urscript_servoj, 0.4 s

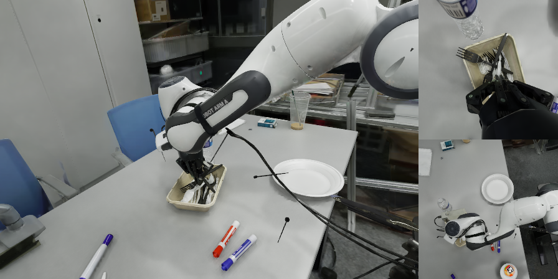R joints -5 60 2 -64 -14 124 -88, 766 -96 55, 0 -18 -98, -100 -2 0, 8. Camera 353 395 514, 53 -73 -44, -83 -56 -8
servoj([-0.0945, 1.0467, 0.0304, -1.1174, -0.2461, 2.1717, -1.5330])
rq_move(233)

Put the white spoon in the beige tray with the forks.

servoj([-0.0945, 1.0467, 0.0304, -1.1176, -0.2463, 2.1716, -1.5297])
rq_move(245)
